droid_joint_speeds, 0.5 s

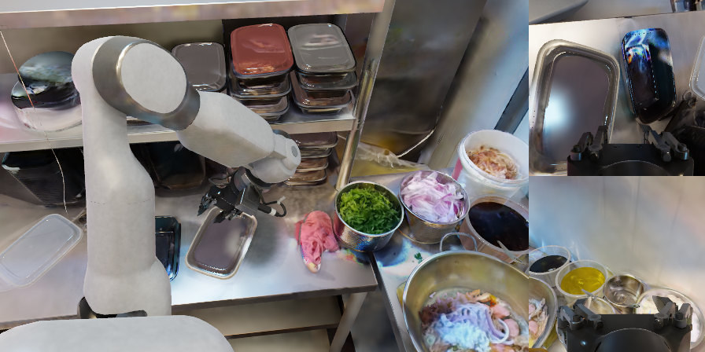R joints -87 -36 52 95 120 -25 1, 662 -319 302, 79 21 -58, 28 -96 2, 88. L joints 81 56 -10 -112 -26 -23 69, 190 504 106, -49 30 -82, -70 43 57, 39. Camera 106 -73 922, 25 60 -76, 92 -39 0

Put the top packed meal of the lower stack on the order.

[0.00, 0.00, 0.00, 0.00, 0.00, 0.00, 0.00, 0.00, 0.44, 0.31, -0.25, 0.26, -0.01, -0.20, 0.08, 0.55]
